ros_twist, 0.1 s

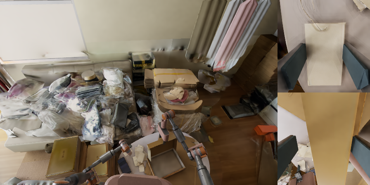R 502 -179 274, -18 -6 -98, -91 -36 19, 71. L 481 136 14, 12 -14 -98, -75 -66 0, 48. Camera -60 5 1428, 70 4 -71, 7 -100 1

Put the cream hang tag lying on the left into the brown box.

right_twist: {linear: {x: 0.000, y: 0.000, z: 0.000}, angular: {x: 0.00, y: 0.00, z: 0.00}}
right_gripper: {position: 0.072}
left_twist: {linear: {x: 0.000, y: 0.000, z: 0.000}, angular: {x: 0.00, y: 0.00, z: 0.00}}
left_gripper: {position: 0.034}
